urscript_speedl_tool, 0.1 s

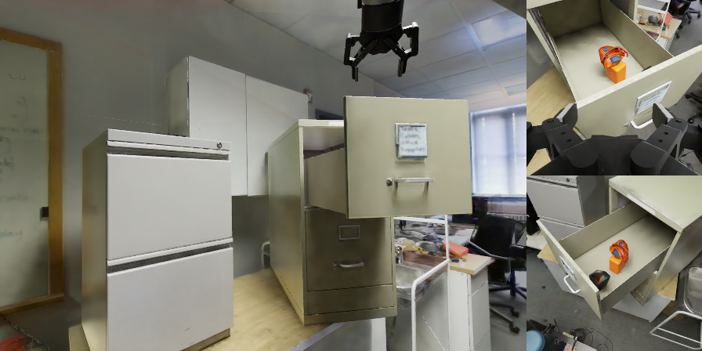R 272 -243 589, 23 67 71, 94 4 -34, 85. Camera 539, 0 -3 100, 100 2 0

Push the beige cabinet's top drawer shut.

speedl(in_tool([-0.091, 0.018, 0.029, -0.17, 0.24, 0.07]), a=5)
rq_move(0)
